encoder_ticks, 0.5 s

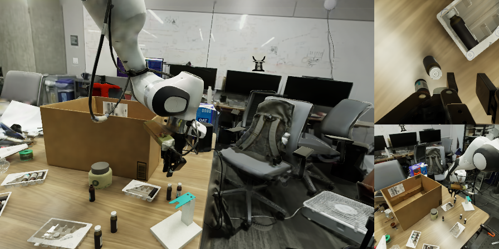R joints 2 37 -18 -109 33 140 2, 600 -143 104, 3 17 -98, 67 73 15, 22. Camera 27 -302 449, 95 17 -27, 20 -97 9
2066,2469,1840,803,2426,3646,2065,22

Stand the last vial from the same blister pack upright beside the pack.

2240,2416,1778,600,2292,3952,2029,23
